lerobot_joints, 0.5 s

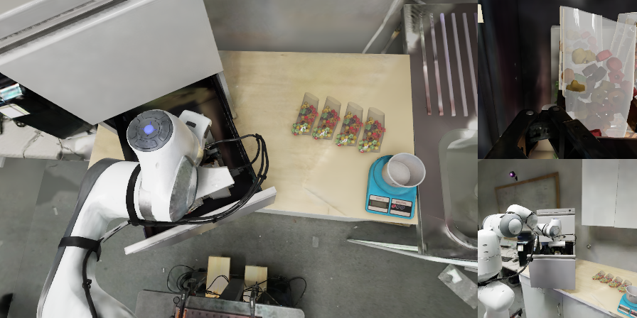R joints -1 5 -1 -112 2 121 -27, 595 -19 264, 7 4 -100, -39 92 1, 60. Camera 438 -208 952, 24 12 -96, 3 -99 -11
{"j1.pos": -1.2, "j2.pos": 4.7, "j3.pos": -1.5, "j4.pos": -111.8, "j5.pos": 2.5, "j6.pos": 120.7, "j7.pos": -27.1, "grip.pos": 69}

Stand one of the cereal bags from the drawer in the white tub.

{"j1.pos": -1.1, "j2.pos": 4.6, "j3.pos": -1.5, "j4.pos": -111.5, "j5.pos": 1.9, "j6.pos": 120.3, "j7.pos": -26.2, "grip.pos": 69}
